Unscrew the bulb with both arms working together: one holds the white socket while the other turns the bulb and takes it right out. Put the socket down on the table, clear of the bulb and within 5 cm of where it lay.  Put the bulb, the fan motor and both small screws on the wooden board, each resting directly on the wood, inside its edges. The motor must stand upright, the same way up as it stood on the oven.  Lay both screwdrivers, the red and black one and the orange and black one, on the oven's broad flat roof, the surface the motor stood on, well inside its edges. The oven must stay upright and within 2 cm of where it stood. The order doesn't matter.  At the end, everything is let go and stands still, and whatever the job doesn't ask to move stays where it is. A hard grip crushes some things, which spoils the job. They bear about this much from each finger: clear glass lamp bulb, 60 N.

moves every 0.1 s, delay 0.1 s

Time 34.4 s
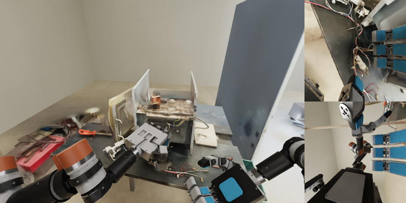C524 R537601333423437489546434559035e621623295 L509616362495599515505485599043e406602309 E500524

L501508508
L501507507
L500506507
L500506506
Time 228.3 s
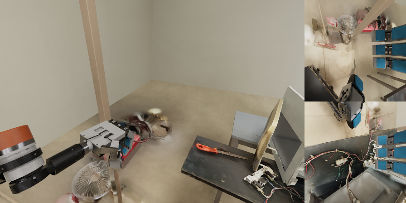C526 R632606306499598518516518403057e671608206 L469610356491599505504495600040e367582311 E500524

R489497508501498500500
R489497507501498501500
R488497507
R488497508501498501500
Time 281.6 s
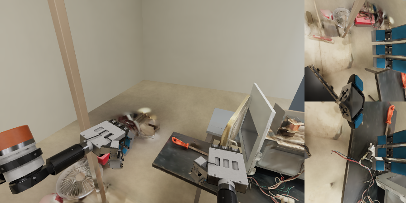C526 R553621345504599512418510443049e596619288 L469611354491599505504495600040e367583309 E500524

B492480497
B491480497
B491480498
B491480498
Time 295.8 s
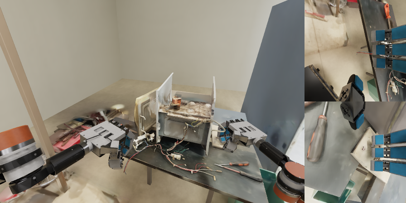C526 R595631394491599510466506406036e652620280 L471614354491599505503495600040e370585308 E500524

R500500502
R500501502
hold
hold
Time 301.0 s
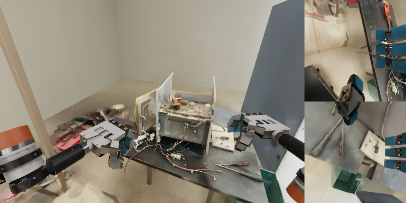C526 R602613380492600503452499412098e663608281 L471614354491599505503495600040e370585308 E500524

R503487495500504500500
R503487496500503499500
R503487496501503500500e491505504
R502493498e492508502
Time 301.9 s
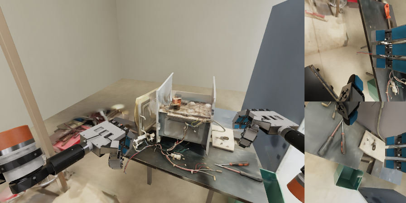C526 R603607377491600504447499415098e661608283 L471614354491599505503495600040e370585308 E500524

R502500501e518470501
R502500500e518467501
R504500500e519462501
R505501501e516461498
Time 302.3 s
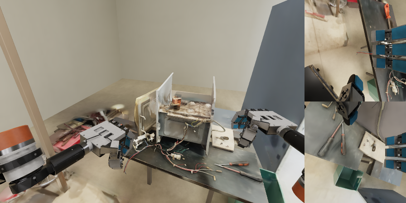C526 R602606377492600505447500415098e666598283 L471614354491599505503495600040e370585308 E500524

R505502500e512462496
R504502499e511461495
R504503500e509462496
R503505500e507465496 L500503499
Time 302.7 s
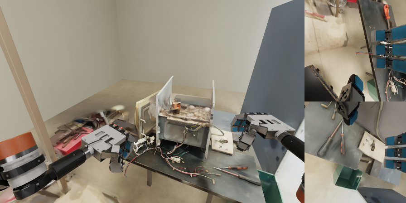C525 R600609372493600505446500416098e665591277 L468617349491599505504495600040e366587303 E500524

R502507499e505468497 L500505499
R501508498e504471497 L500507499
R501509499 L500508499
R501510499 L500509499
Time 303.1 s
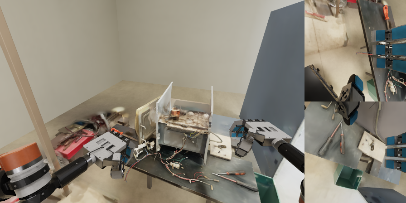C525 R603620378492600505446500416098e670592282 L471627355491599505503495600041e369595306 E500524

R500511499 L500510500
R499510499 L500509499
R500507500 L500506500
R500504500 L500504500
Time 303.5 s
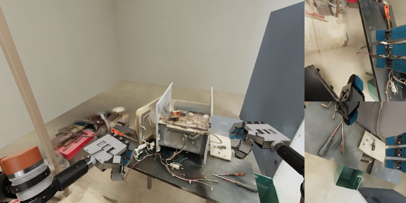C525 R602618379492600504446499416098e669587283 L469625356491599505503495600040e368592307 E500524

R500502499 L500502500
hold
hold
hold
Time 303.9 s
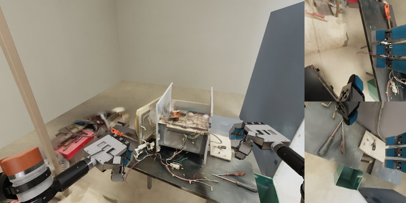C525 R602619379492600504446499416098e669587283 L469626356491599505503495600041e368593307 E500524

R500494498
R501489496500501500500
R501486495
R500486495500501500500e497509499
R500486495e496511499
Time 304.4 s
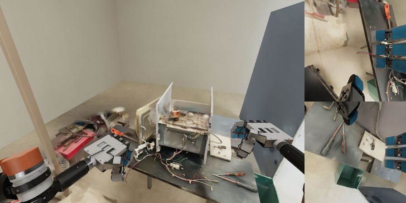C525 R603614377493600504445500416098e670587283 L469626356491599505503495600041e368593307 E500524

R499488495499501501500
R500488496
R500487496500502500500e495508501
R501487495e494512501
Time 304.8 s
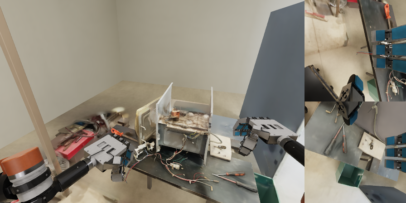C525 R603609375493600504444499417098e669589283 L469626356491599505503495600040e368593307 E500524

R498487494
R500486495500501501500
R501486495500502500500e494507503
R500486495e489515504
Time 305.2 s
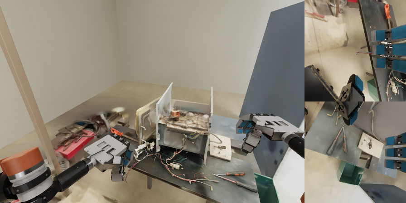C525 R603604373493600504442499418098e667591283 L469626356491599505503495600040e368593307 E500524

R498489495500501501500
R499488496500501501496
R500487495500501501500
R500487495e481520506
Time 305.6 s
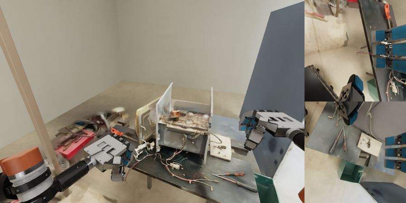C525 R604598371494600504440499420095e662596286 L469626356491599505503495600041e368593307 E500524

R499487495500501501500
R498487495
R499486495500501500500e477514510
R499488495500502501500e476513509
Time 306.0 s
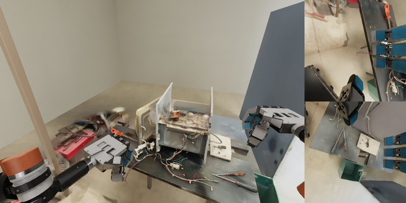C525 R605593369494600504439500421093e655602288 L469626356491599505503495600041e368593307 E500524

R498488496
R500487496
R500486495500501500500e475506511
R499486495500502501500e474504512
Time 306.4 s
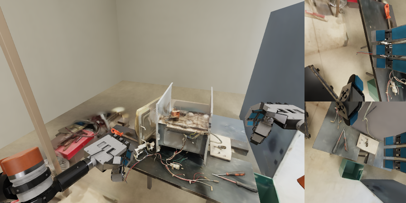C525 R605588367494600504437499422093e647605292 L469626356491599505503495600041e368593307 E500524

R498486495
R500486495500501500500
R500487496
R499486496500501501500e482496510
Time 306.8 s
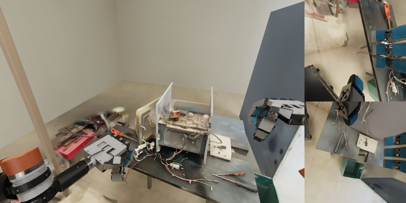C525 R605582365494600504435499424093e639605297 L469626356491599505503495600041e368593307 E500524

R500486495500502501500e480496510
R499486495
R500486495501501500500
R501486495e483492509
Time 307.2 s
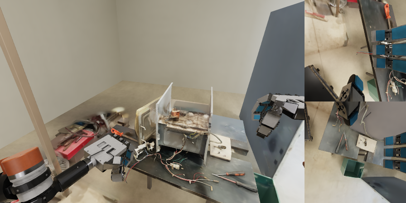C525 R605577363493600504434498425093e633602301 L469626356491599505503495600041e368593307 E500524

R500486495500501500500e480492510
R499487496
R500487496500501500496
R501487496500502500500
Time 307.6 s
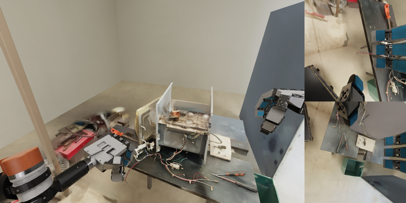C525 R606571361493600504433498426093e627598305 L469626356491599505503495600041e368593307 E500524

R500486495e463495505
R494487495500500502500
R502484495500502500500
R501486495
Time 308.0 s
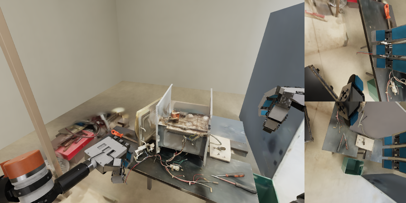C526 R605571357493600504431499428088e618600304 L469631353491599505503495600041e367597303 E500524

R500487496e506484500 L500502499
R500492498e507490500 L500504499
R502497499 L500505500
R500499500 L500505500
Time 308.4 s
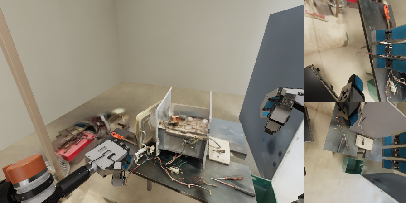C525 R607570357493600504430498428088e620598306 L470633355491599505503495600041e368598305 E500524

L500504500
Re505498500 L500503500
Re506498500 L500502500
Re505498500
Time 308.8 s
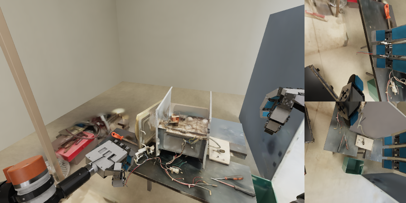C525 R607570357493600504430498428088e619598306 L470634355491599505503495600041e368598304 E500524

Re505498500
Re505498500
B503503501
B506507502
B509511503
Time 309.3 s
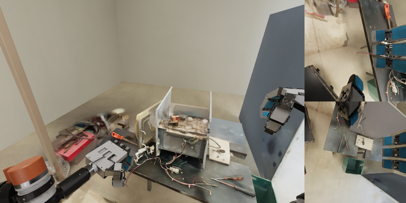C525 R607570357493600504430498428088e618598306 L470634355491599505503495600041e368599304 E500524

B511514504
B512516504
B512516503
B512517504
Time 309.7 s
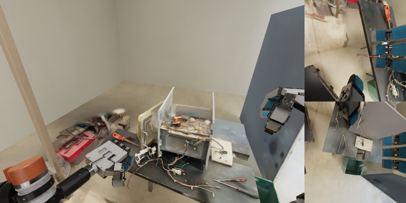C525 R608574359493600504430498428088e619603308 L471638357491599505504495600041e369603306 E500524

B512517505
B512517505
B512518505
B512518505
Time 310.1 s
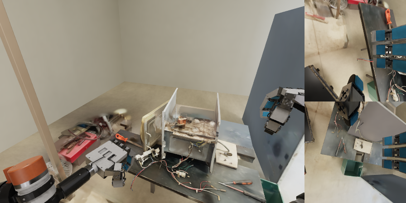C526 R603573353493600504430498428088e615601302 L466637351491599505503495600041e364602300 E500524

B511518505
B511518505
B511518505
B511518505
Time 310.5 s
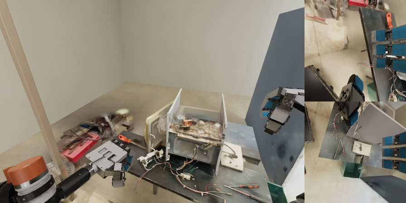C526 R604574356493600504430498428088e616602305 L467638355491599505504495600041e365602304 E500524

B511518505
B511518505
B510518504
B510518504
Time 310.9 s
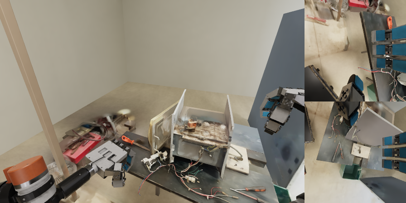C526 R607571353493600504430498429088e618600302 L470636353491599505504495600041e368600303 E500524

B510518504
B511518505
B511518505
B511518505
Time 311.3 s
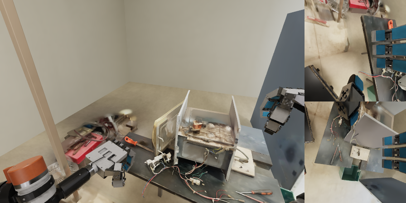C525 R608569361493600504430498429088e620598310 L472634360491599505504495600041e369598310 E500524

B511518505
B511519505
B511519505
B511519505
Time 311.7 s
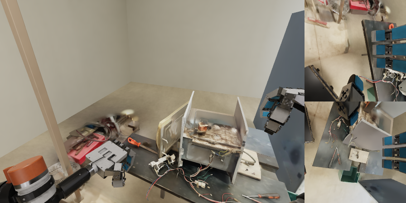C525 R605572357493600504430498429088e617601306 L468637356491599505504495600041e366601305 E500524

B510518505
B510518505
B510518505
B511518505
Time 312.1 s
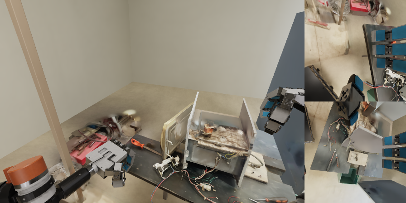C525 R605571356493600504431498428088e617599305 L469635354491599505503495600041e367600302 E500524

B511518505
B511518505
B511518505
B511518505
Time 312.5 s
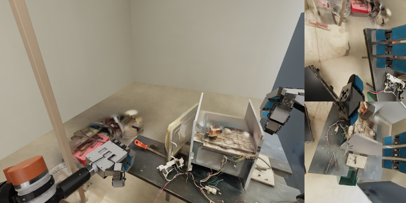C526 R606571357493600504431498428088e618599306 L469635355491599505503495600041e367600304 E500524

B511518505
B511518505
B511519505
B510519505
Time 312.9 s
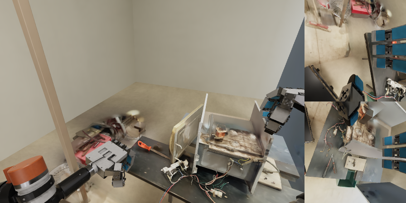C526 R605572355493600504430498429088e616600304 L468636354491599505504495600041e366601303 E500524

B510519504
B511518504
B511518505
B511518505
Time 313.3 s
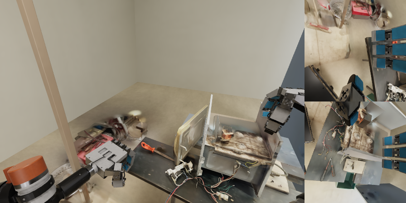C525 R607576356493600504430498428088e619604305 L470640354491599505504495600041e368605303 E500524

B511518505
B511518505
B511518505
B511518505
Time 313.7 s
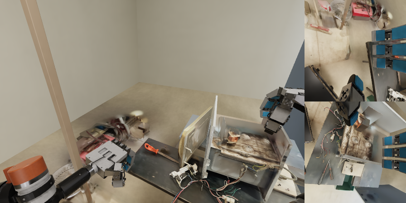C526 R606577354493600504429498429088e618605303 L470641354491599505505495600041e367605305 E500524

B511518505
B511518505
B510519505
B510519505
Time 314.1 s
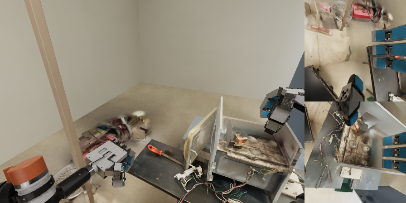C525 R608568357493600504430498428088e619596306 L471632356491599505504495600041e369596305 E500524

B510519505
B511518505
B511518505
B511518505
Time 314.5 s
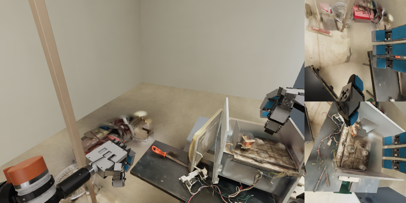C525 R605571357493600504431498428088e617599306 L468635354491599505503495600041e367599303 E500524

B511518504
B511518504
B508514504
B505510503
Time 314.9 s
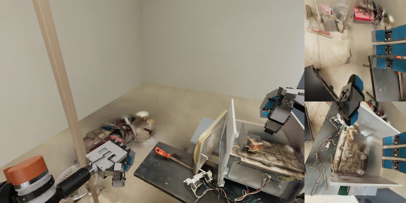C525 R603569353493600504429498429088e614597302 L466633353491599505505495600041e364598303 E500524

B503506502
hold
hold
hold
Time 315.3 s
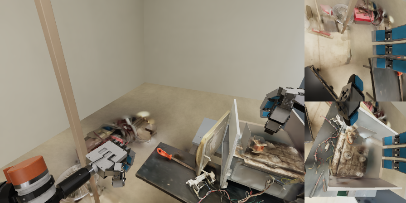C525 R605572357493600504430498429088e616601305 L468637355491599505504495600041e366601305 E500524

hold
R499506499500501500500
R498512499499502500500
R497514499e494512494
R497513498
R497514498499501500500
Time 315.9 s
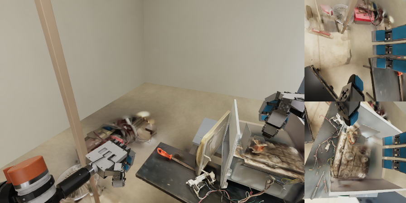C525 R604577356494600504429498430088e615605303 L468637355491599505504495600041e366601305 E500524

R496515499e489513492
R498512499498500500500
R497513499e488511492
R499513499
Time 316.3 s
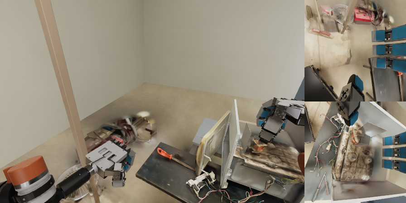C525 R603583356494600502428497430088e607611300 L468637355491599505504495600041e366601305 E500524

R499513499
R498511500
R498510500
R500510499
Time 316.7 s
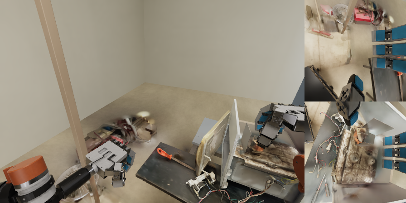C525 R603588356493600502428496430088e601617296 L468637355491599505504495600041e366601305 E500524

R500509499
R500508500e497509496
R500507500e497507494
R500507499 L500498500
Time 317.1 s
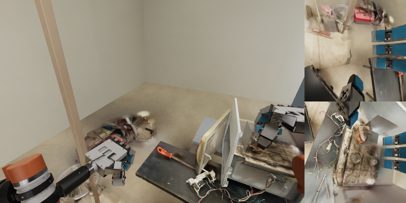C525 R602583357493600501428496431088e599612296 L467630357491599505504495600041e365595308 E500524

R500507500e496506491
R500505500e495505489 L500498500
R500505499e498505498 L500497499
R500505499e498505498 L500498500
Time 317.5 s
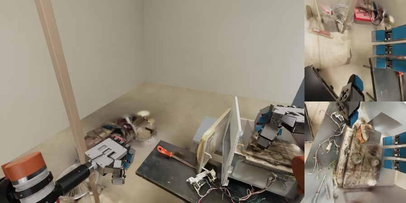C526 R601590357493600501428496431088e598619296 L467634357491599505504495600041e364600309 E500524

R500505500e497506493
R500504500e496503490
R500504500e496503490 L500497499
R500502500e496502491 L500497499
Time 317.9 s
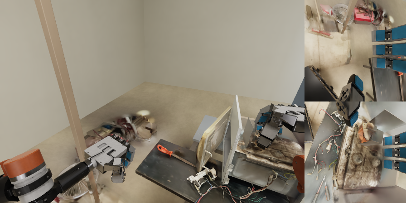C526 R602588354493600501428496430088e599617294 L467631353491599505503495600041e365597304 E500524

R500502500e496502492
R500503500e496502491
R500503499e496503491
R500503499e499503499
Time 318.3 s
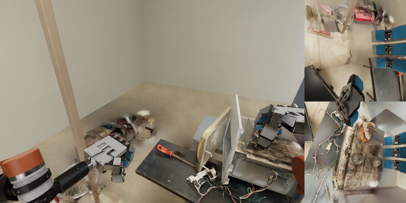C526 R602589354493600501429496430088e599618293 L467630353491599505503495600041e365597304 E500524

R500504500e497504494 Le500502499
R500503500e497503492
R500503500e497503492
R500503500e497503492
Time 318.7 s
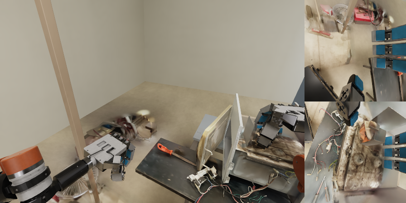C526 R604587354493600501429496430088e602616294 L470628353491599505503495600041e368595304 E500524

R500503500e496503492
R500503500e496503492
R500502500e497502493
Re497501493
